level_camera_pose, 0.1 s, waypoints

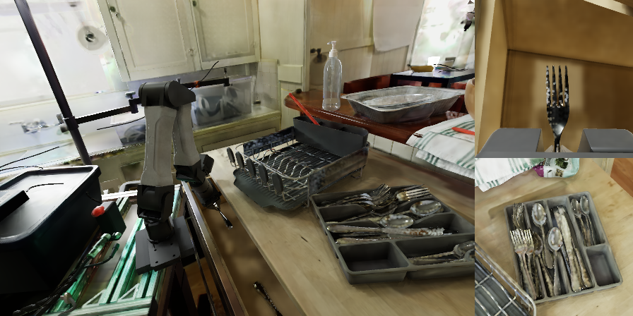R -139 562 736, 8 83 55, 86 -34 38, 7. Camera 444, -5 43 90, 99 11 0
R465640434508583555586466538007

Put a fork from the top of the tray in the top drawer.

R470643437515580558585459534000
